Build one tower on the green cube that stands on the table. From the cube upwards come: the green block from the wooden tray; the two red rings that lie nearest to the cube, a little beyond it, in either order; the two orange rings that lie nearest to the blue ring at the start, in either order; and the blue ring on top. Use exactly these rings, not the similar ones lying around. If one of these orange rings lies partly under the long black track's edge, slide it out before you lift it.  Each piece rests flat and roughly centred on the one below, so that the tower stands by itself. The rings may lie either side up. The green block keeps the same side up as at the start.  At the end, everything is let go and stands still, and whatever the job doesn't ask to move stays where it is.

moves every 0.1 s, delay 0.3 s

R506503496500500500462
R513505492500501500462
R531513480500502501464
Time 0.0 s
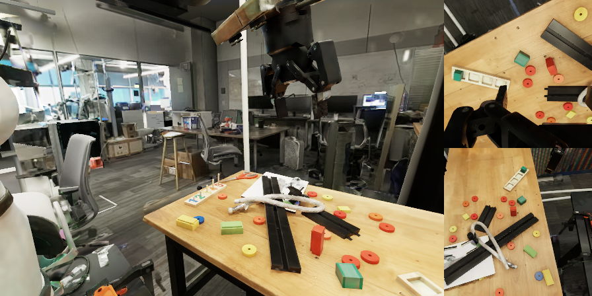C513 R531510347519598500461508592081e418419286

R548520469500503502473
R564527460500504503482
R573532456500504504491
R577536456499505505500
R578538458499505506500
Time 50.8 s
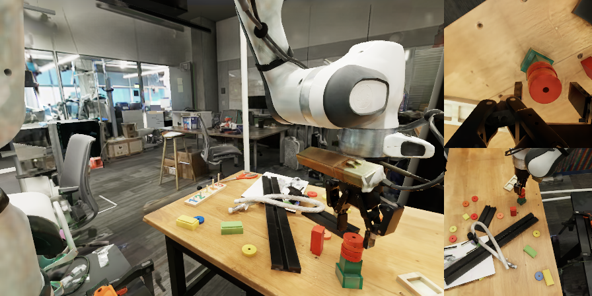C513 R561568350500600500465500594054e475429315

R485460507499498501500
R464462520499496501500
R446469532499493501500
R429481541498491501500
R420490543498489501500
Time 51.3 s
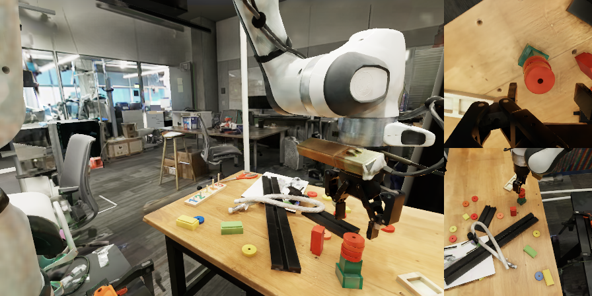C513 R561562352501600501464499593061e472427314

R418495541497488500500
R420496539497487499500
R423496538498486498500
R426495538499485497500
R428495538499485497500
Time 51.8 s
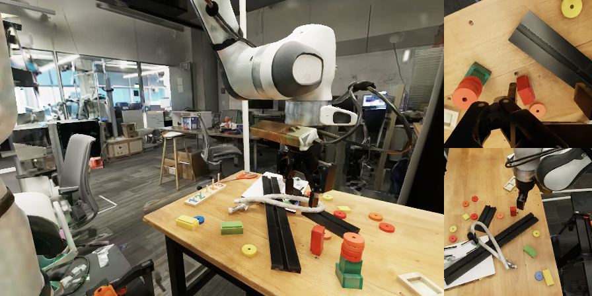C513 R537556371498600502451497587061e461422314

R429496539499485497500
R430496540499486497500
R430497540499486497500
R432503540499487497500
R434509540500487497500
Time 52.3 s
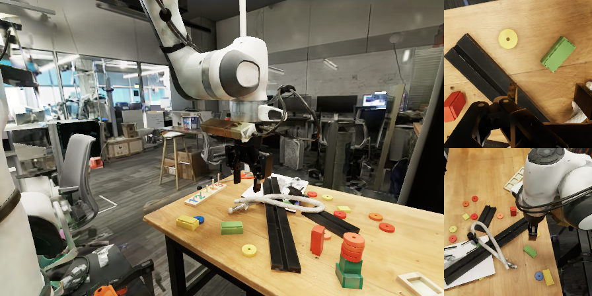C513 R509556389497600501434497575061e452420315

R444528534500489497500
R453547530499490497500
R470559520499494498500
R482564513499496499500
R493552508
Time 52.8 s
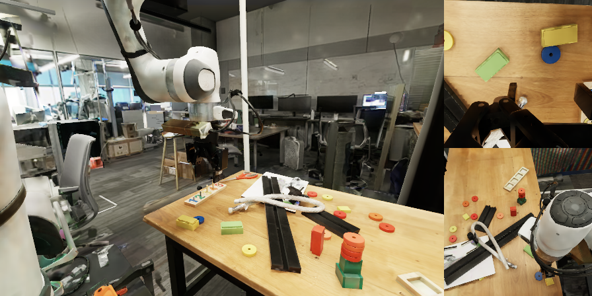C513 R483558406499600501421498561061e448421320

R500539505
R503522505
R504510505
R503503505
R502501504
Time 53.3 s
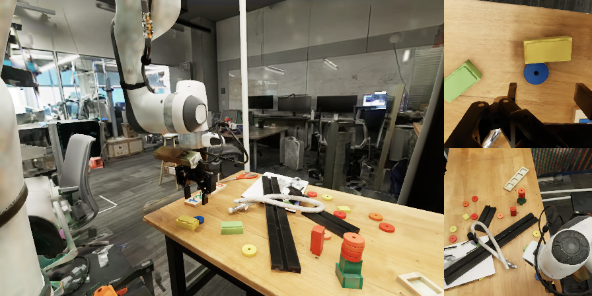C513 R476576409498600500417498556061e456427331

R501501502
R501502501
R501502501
R501502501
hold
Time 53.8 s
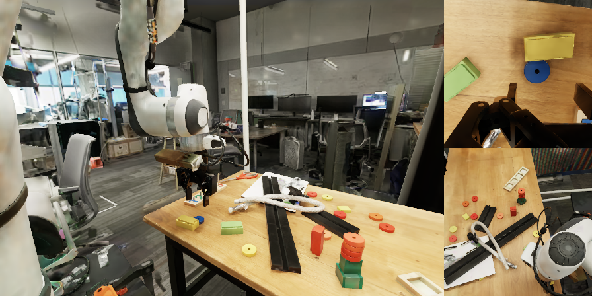C513 R477578410499600500418499557061e457428333

hold
hold
hold
hold
hold
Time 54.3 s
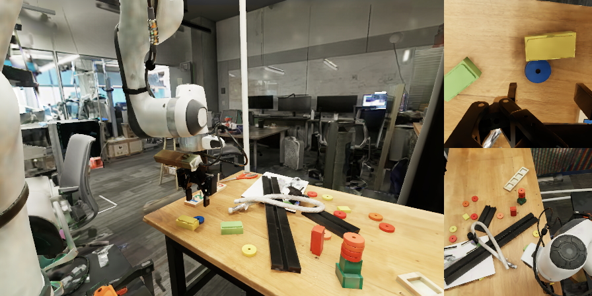C513 R477578410500600500418500557061e457428334

hold
R500509498
R500518497
R500529497
R499537497
R498533499
R499527501
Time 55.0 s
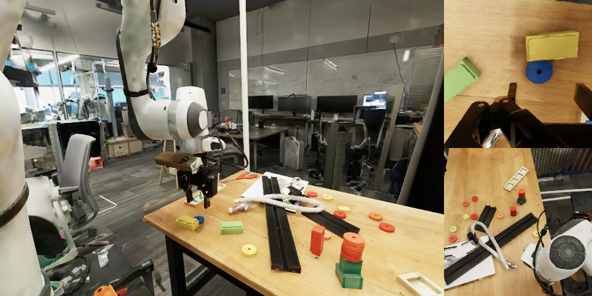C513 R477580410500600500418500557061e458429335

R500516503
R501507503
R501501502
R501498501
R500498500
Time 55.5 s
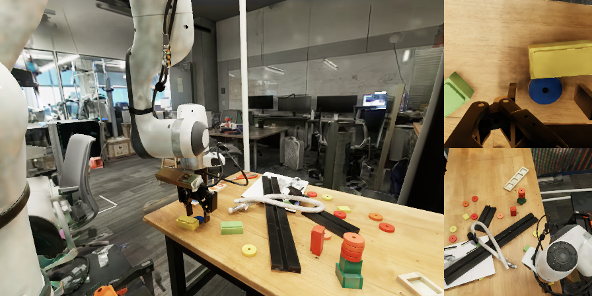C513 R477591409500600500418500557061e461435342

hold
hold
hold
hold
hold
hold
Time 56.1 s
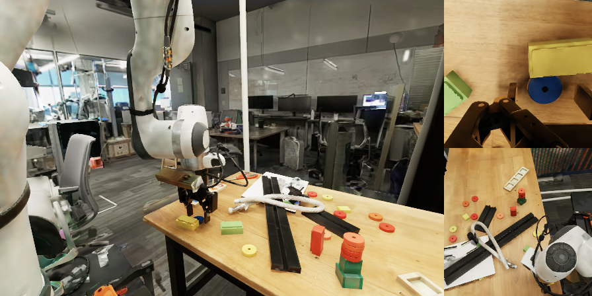C513 R477591410500600500418500557061e461435342

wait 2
R500498500500500500460
R500497500500500500460
R500497500500500500460
R500497499500500500460
R500498499500500500460
R499499498500500500464
R501492499499500500464
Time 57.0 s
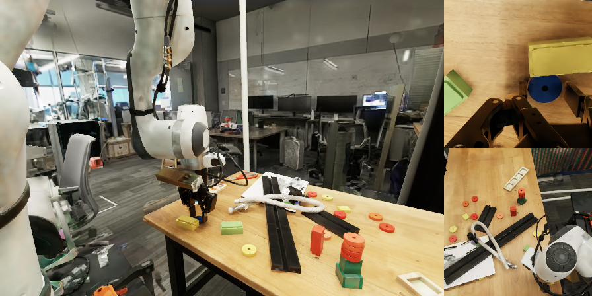C513 R477591410500600500418500557038e461435342

R502485501499500500464
R503463500
R502443498
R508426492
R514415484
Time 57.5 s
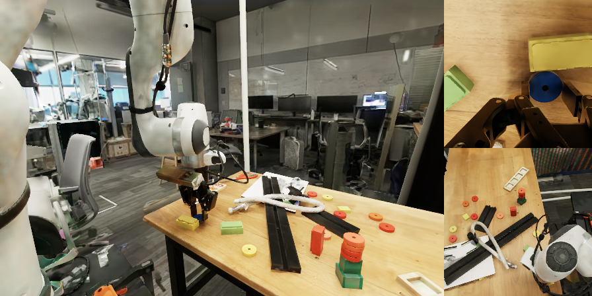C513 R478589411501600501418500557036e460433340

R529422469
R541433458
R553458448
R559478443
R563493442500499503490
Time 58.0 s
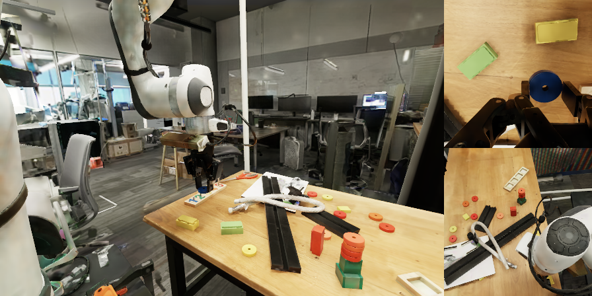C513 R484563409501600500419501558036e452423325

R564501444500499503490
R565503447500498503490
R565502449500498503490
R565502451501498503490
R567502454501498503490
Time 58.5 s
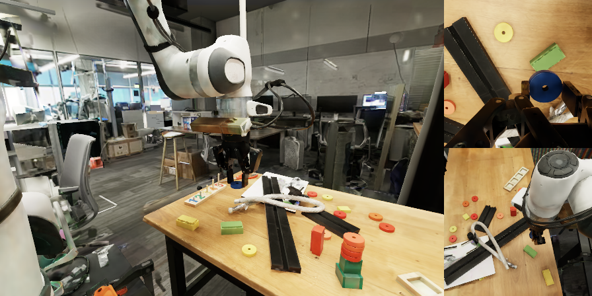C513 R509554388502600499419502559036e449419313

R569503456501498503490
R571505457501498503490
R571509458501498504490
R572512459501498504490
R564521466501498504490
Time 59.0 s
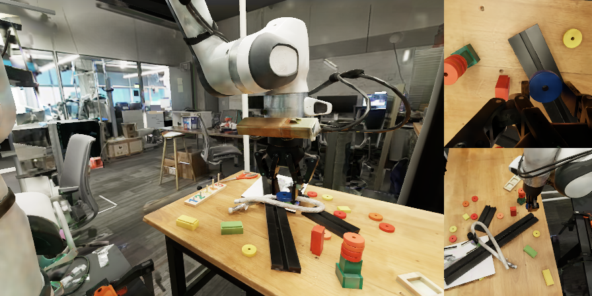C513 R534553367503600499419503559036e455420310

R555528473501498503490
R537534487501498503490
R523535498501498503490
R514531505501498502490
R511526507502498501490
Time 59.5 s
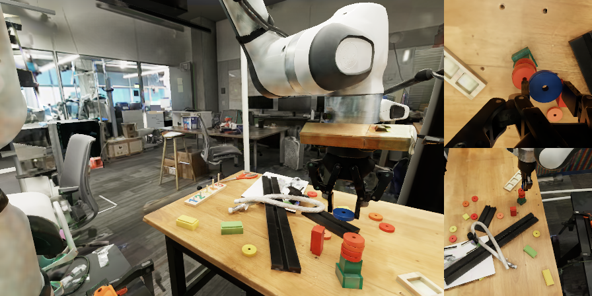C513 R556555350502600499419502559036e465423310

R510518507502498501490
R509513506502498501490
R508509506502498500490
R508508506502498500490
R507508506502498500490
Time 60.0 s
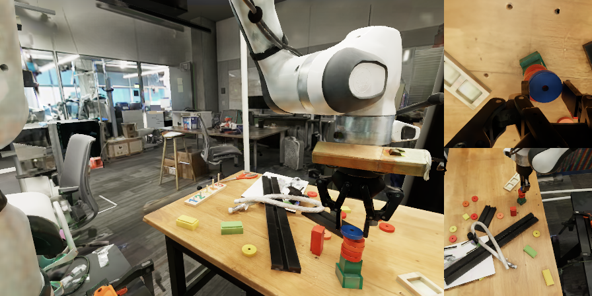C513 R559563348500600498419501559036e472426313

R506508505
R505507504
R503504502
R501501501
hold
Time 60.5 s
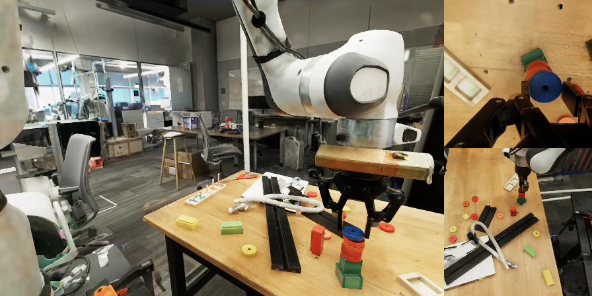C513 R560564350500600499418501557036e473427313

R499498499
R499499499
R499499499
R499499499
R499499499
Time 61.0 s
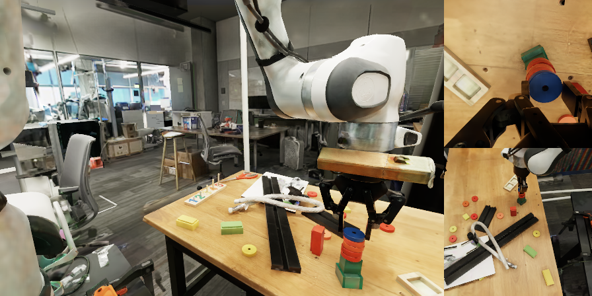C513 R561565350500600500418500557036e475428314

R499499499
R499499499
R499499500
R499498500500500500526
R499497500500500500526
R499497499500500500526
R499497499500500500519
R499491499500500500530
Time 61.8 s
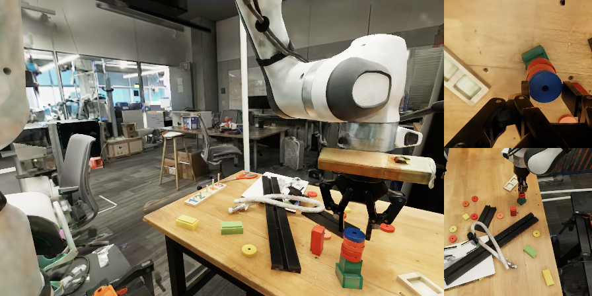C513 R561565350500600500418500557039e475428314

R499485499500500500521
R498469499500500500519
R497455499500500501513
R496447498500500501505
R495446498
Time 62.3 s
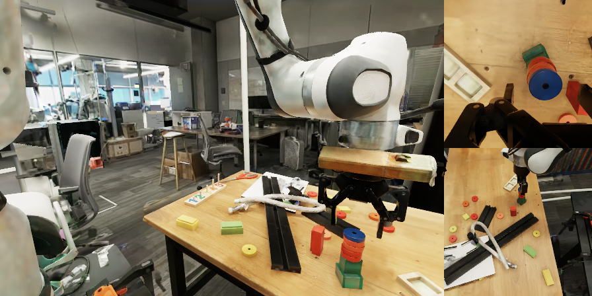C513 R562564350501600500418501557072e474428313

R494457498
R494469497
R494484497
R495493497
R496498498
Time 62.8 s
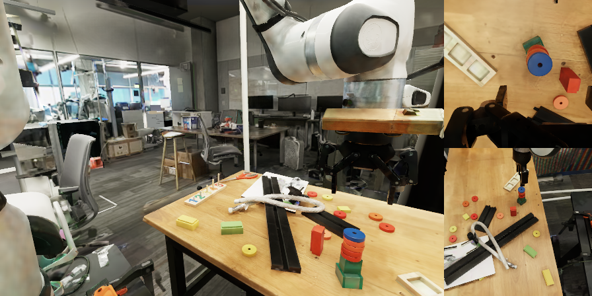C513 R562547351502600501418501557081e466423310

R496499498
R496499498
R497498498
R499498499
R500498500
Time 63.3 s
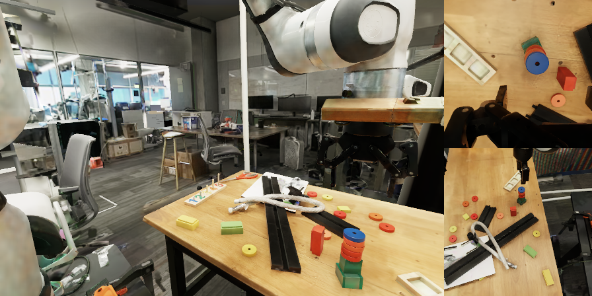C513 R561545350501600501418501557081e464422309

R500498500
hold
hold
hold
hold
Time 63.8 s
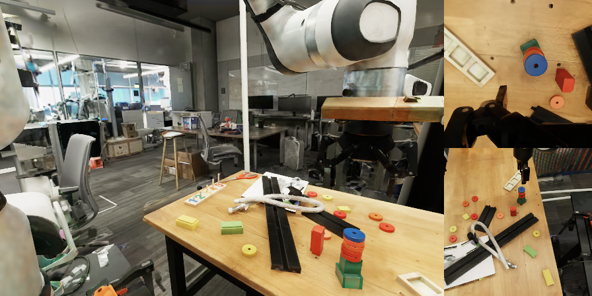C513 R561545350500600500418500557081e464422309

hold
hold
hold
hold
hold
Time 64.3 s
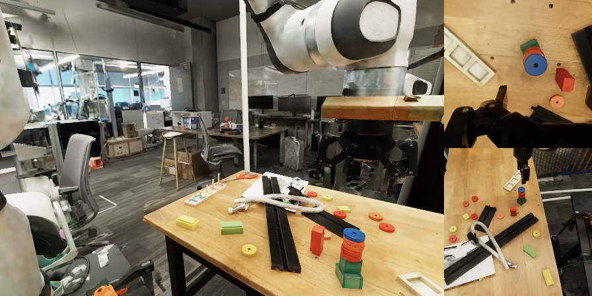C513 R561545350500600500418500557081e464422309

hold
hold
hold
hold
hold
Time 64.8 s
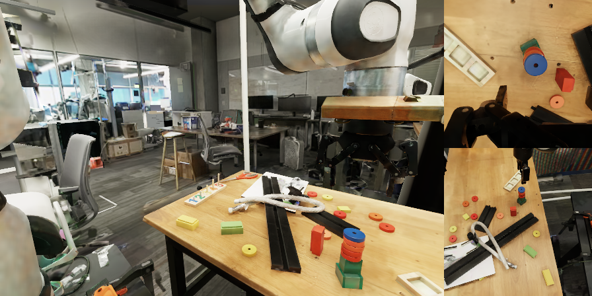C513 R561545350500600500418500557081e464422309

hold
hold
hold
hold
hold
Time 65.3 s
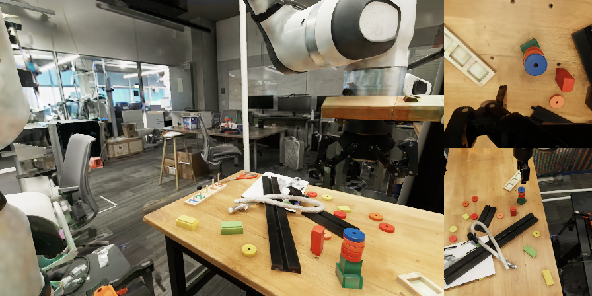C513 R561545350500600500418500557081e464422309

done
